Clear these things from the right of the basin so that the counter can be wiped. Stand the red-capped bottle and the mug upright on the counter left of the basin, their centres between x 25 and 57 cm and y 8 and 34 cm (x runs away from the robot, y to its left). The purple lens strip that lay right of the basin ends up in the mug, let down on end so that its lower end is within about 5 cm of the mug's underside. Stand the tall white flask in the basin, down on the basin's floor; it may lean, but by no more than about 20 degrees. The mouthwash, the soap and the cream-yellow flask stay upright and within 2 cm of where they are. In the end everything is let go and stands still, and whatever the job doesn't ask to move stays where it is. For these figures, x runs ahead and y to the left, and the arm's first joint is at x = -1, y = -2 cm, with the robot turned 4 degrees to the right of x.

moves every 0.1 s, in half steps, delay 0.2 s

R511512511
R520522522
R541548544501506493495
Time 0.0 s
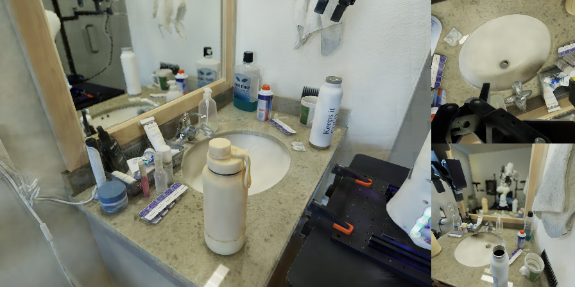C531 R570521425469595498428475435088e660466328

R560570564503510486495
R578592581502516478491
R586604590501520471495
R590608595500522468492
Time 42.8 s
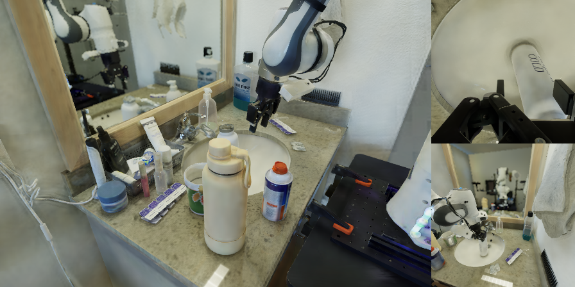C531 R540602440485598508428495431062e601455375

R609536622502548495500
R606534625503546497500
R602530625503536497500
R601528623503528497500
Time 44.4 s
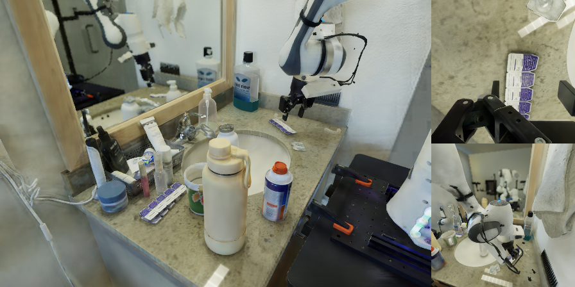C531 R577612478493598517407500463068e598463395

hold
hold
hold
R502512495500502500500
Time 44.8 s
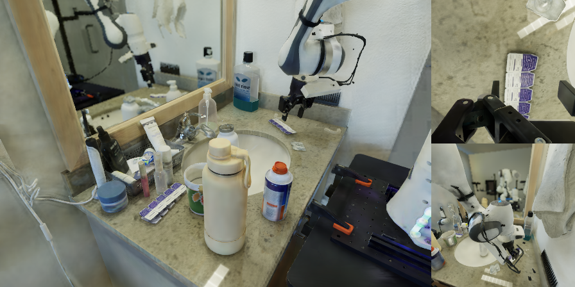C531 R577612478493598516407500463068e598464395

R507526491500506500500
R507550491
R507566495
R508572503
R506572509
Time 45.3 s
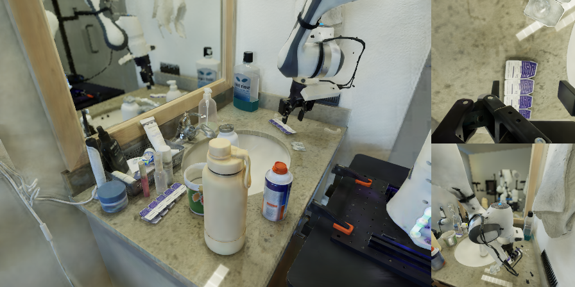C531 R577617476493599514406498465068e597466398

R503560514
R500548515
R500530515
R499514513
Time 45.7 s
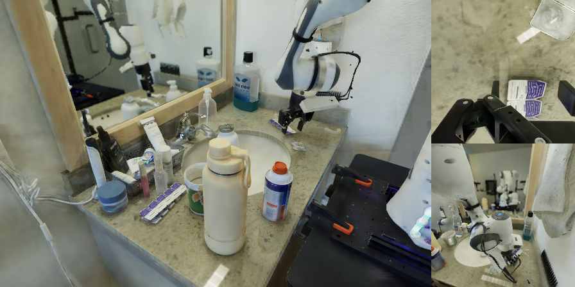C531 R578626476493599514406498465068e596470404

R500504511
R501500508
R502500506506500498460
R502500506506500498460
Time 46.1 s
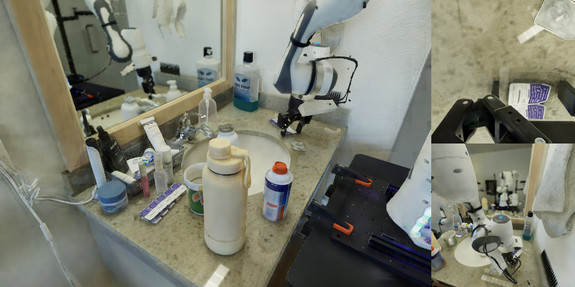C531 R578628477493599514406498465068e595473407

R501502504504500499460
R500506496499498498460
R501508491497498499460
R502506488497498499460
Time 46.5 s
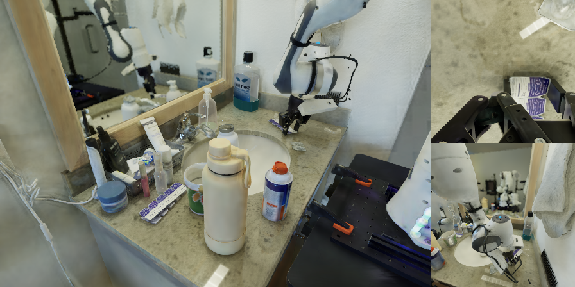C531 R578627479493598517406500466046e595473406

R502506488497498499460
R502506488
R502506488
R502506488
R502506488
R502506488
R502506488
R502492488
R502478488
R502454488
R501430491
R500414494
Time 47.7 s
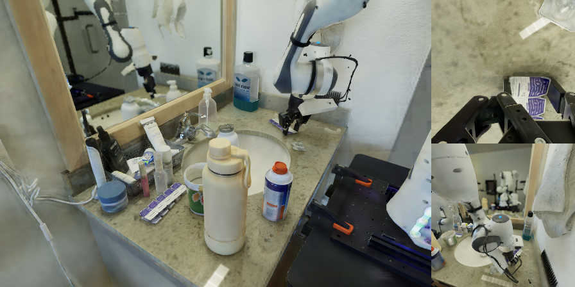C531 R578627478494599516406500465046e595472405

R498406494
R497424493
R498446490
R500466489
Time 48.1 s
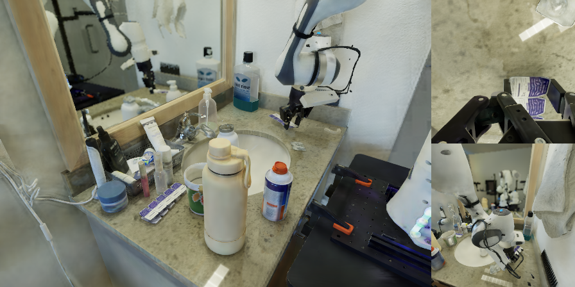C531 R578620479494599515407500463046e595468401

R501476491
R500480496
R499480496
R497482499
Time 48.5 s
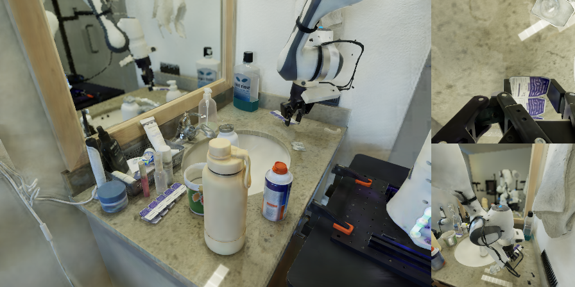C531 R579616478494599515407500464046e597466397

R497488499
R500494500
hold
R501504502
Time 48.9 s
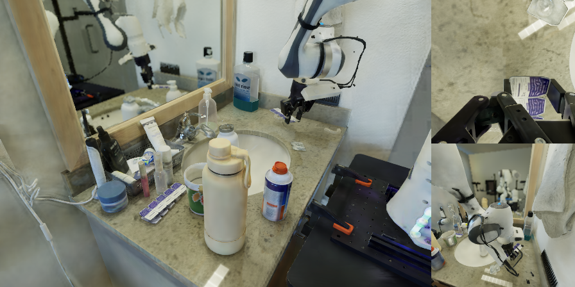C531 R578614478494599516406500465046e597464396

R501504502
R499504503
R499504503
R499504503
R499504503
R499504503
R499504503
R489494489
R480482478
R459462445
R441442418
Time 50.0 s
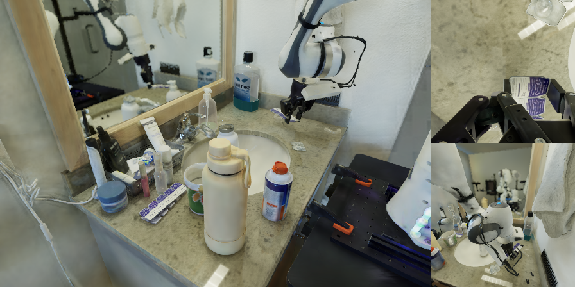C531 R578614477494599516407500464046e597464394

R426422390
R417408374
R418398365488504503490
R421394363478508498490
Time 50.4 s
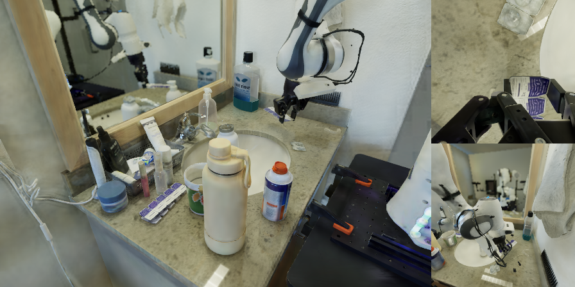C531 R569608468497599517407503464046e598460387

R424390369465510493490
R425386377457510489490
R420388388451510485490
R413390391446510485490
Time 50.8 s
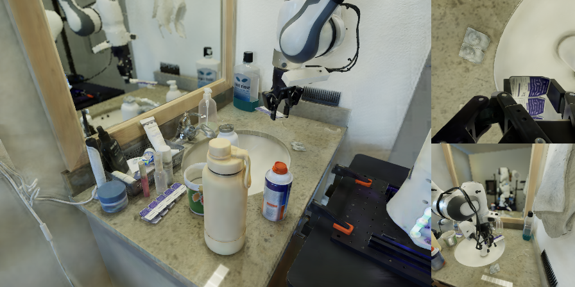C531 R555593445502600501406503466046e609453374

R404398390441512483490
R398406390439510482490
R392416392436510480490
R385426395433510479490
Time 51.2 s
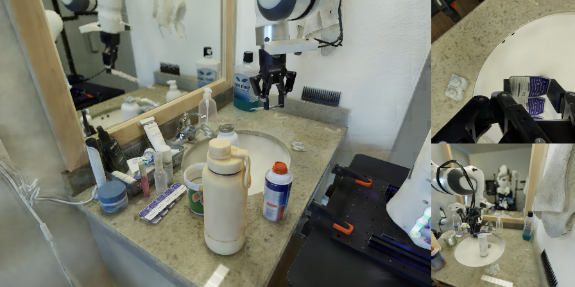C531 R546578429510596475405502470046e611452371

R378438396433510477490
R372446396433510477490
R367458394433508479490
R365464395432508482490
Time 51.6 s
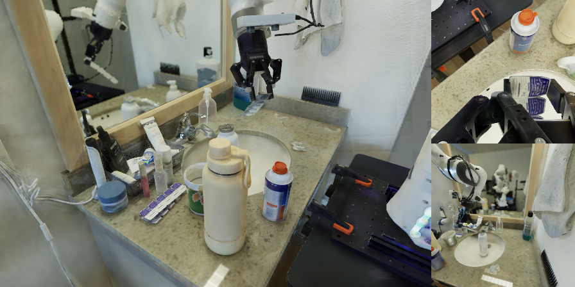C531 R533565410517581444403503475046e598456374

R363474395436508485490
R361480396436510487490
R366494403442510489490
R370504408447508491490
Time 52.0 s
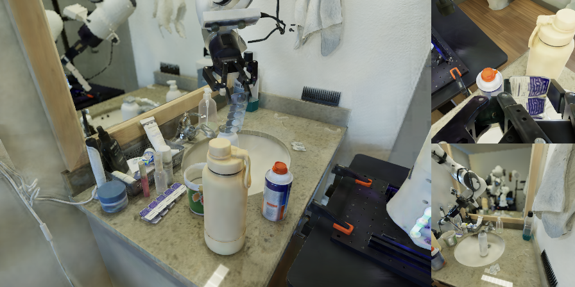C531 R514558389521553418403505478046e579466379

R395520432458506493490
R417530454468506496490
R444522479478506498490
R461506499486506502490
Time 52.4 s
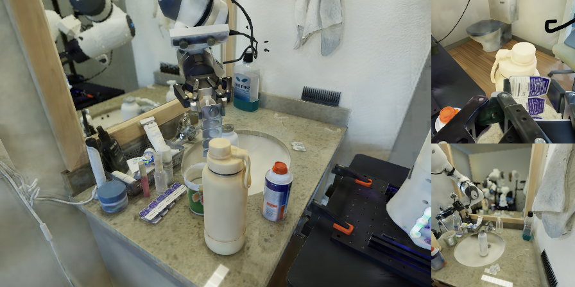C531 R501561376522534409402506479046e569475383

R471492507491506504490
R473484509493506505490
R476484505493506505490
R477486501493504503490
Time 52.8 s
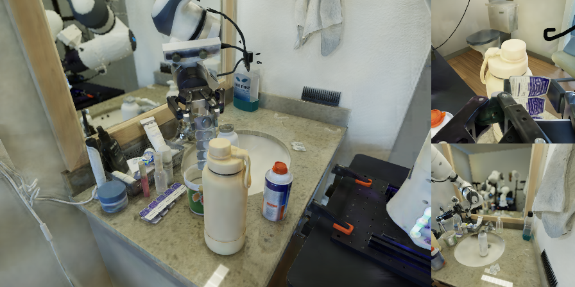C531 R498564374522529407402507479045e564480385

R483492500494504502490
R487498501
R494502500
R497502499
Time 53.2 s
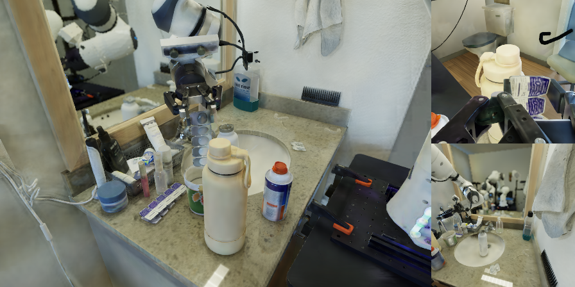C531 R496562375520528406402504481045e564480386

hold
hold
hold
hold
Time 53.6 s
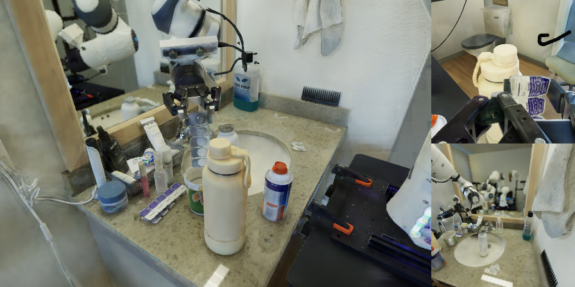C531 R495562374519527406402504481045e564482386

hold
R501516502
R501532504
R501558504
R500578504
R499592503
R497598503
R497592503500500506490
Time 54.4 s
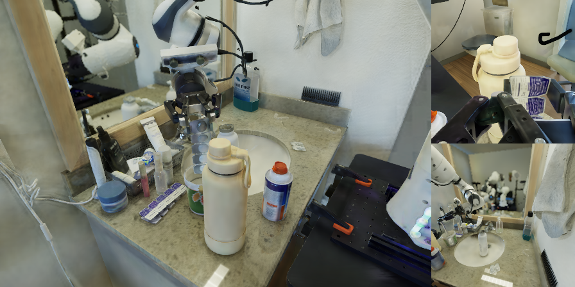C531 R495568374519526405402507482045e562484387

R498586505500500506490
R496570506503500507490
R494556507503500507490
R493546505503498507490
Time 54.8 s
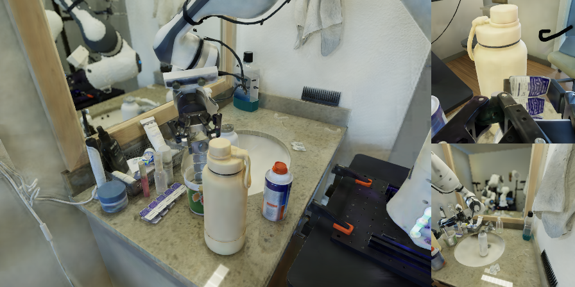C531 R496581374519525405402507482045e558490389

R493542505503498507490
R495532504503498507490
R498524505503500507490
R498518505503500507490
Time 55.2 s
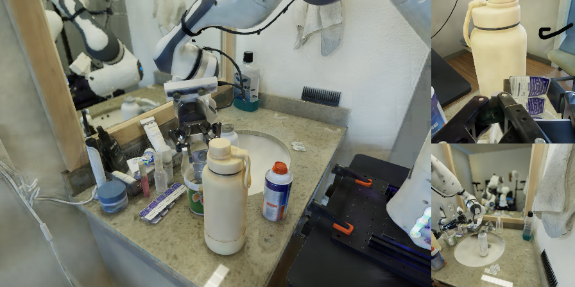C531 R495587374519525405402507482045e557494390

R498512505503500507490
R497512503503500507490
R497512503503500507490
R499510503
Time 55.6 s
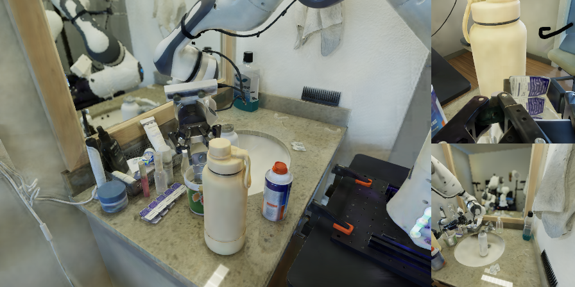C531 R495588375519525405402506482045e556495390

R503508501
R504504500
R504502499
R504502499
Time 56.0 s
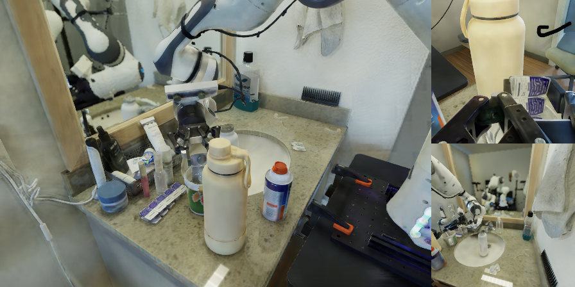C531 R494589375518526405402504482045e556495390

R506502498
R506502498
R504502499
R504502499
R504502500
R504502500
R504502500
R504502500502498499523
R504502500502498499523
R504502500502498499523
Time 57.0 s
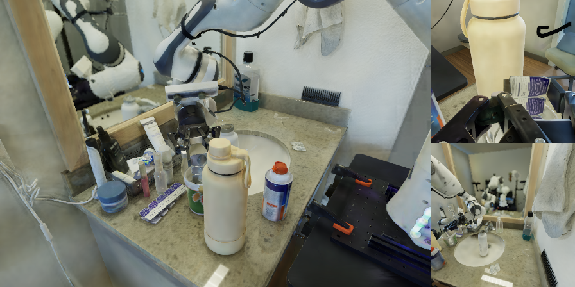C531 R494589375518526405402504482045e556495390

R502498499500500500516
R497492499498500501507
R496492500
R496492500
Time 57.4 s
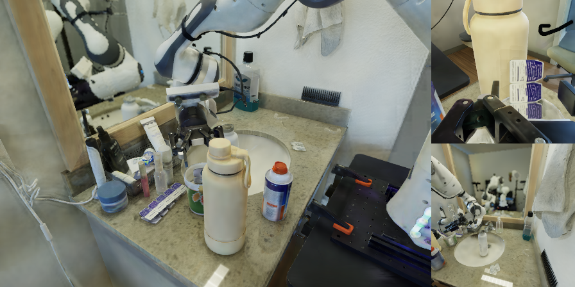C531 R496590375519527406402505482068e556495390

R496492500
R496492500
R496492500
R496494501
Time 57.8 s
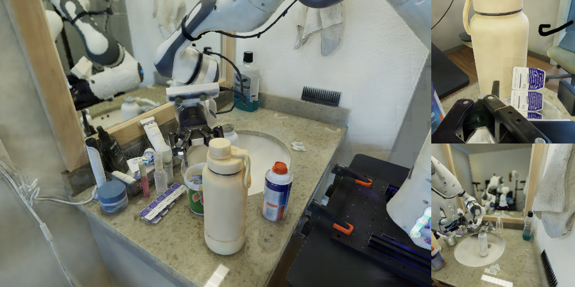C531 R496590375519527406402504482068e556495390

R496496501
R498496501
hold
R497488514
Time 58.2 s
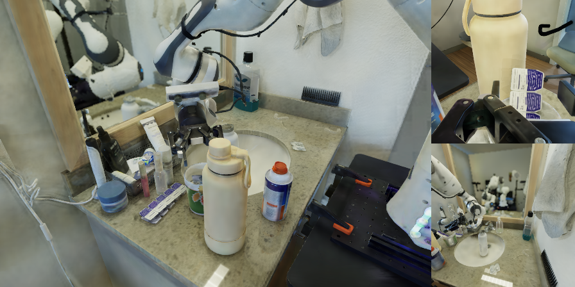C531 R495589375519527406402504481068e556494390

R492478529
R490456539
R489440543
R494420533
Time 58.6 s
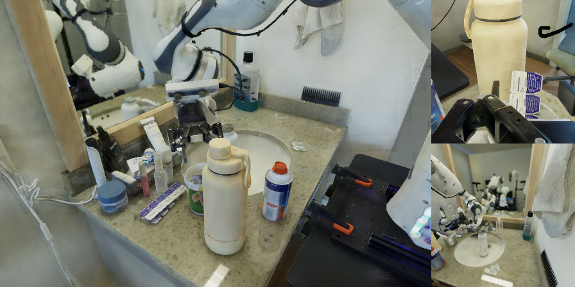C531 R495587376519526405402503481068e557494391

R497406520
R499412509504500494500
R501422502504500494500
R504454499504500494500
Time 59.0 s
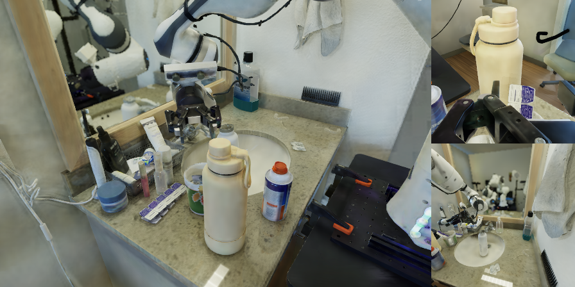C531 R493574381519525405402502481068e560491392

R506480498504502494500
R507498497502502495500
R507506497502502495500
R507508497502500495500
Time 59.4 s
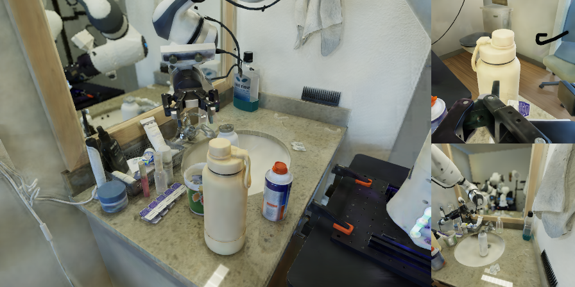C531 R493567382519526405402502481068e562487391

R507506497502500495500
R506506498
R504504500
R504504500
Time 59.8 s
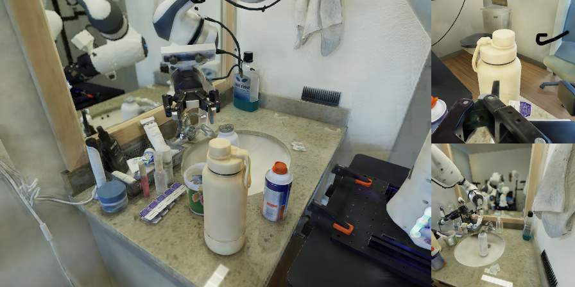C531 R493567381519526405402503481068e562487391

hold
hold
hold
hold
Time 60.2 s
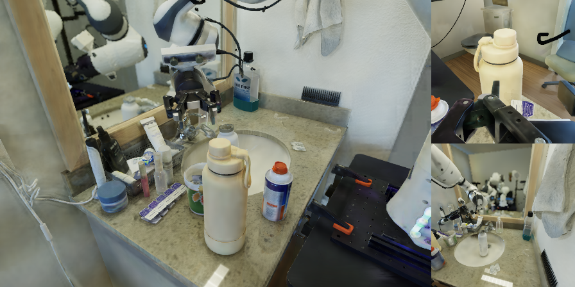C531 R494568381519526405402504481068e562487391

hold
hold
hold
hold
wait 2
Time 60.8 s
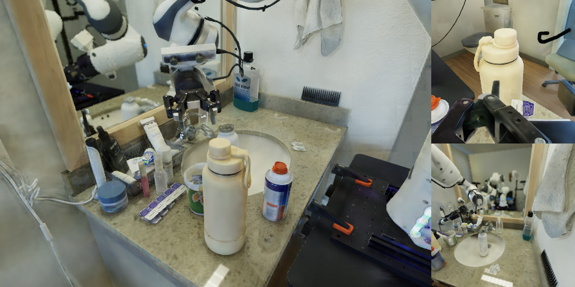C531 R494568381519526406402504481068e562487391

hold
hold
hold
hold
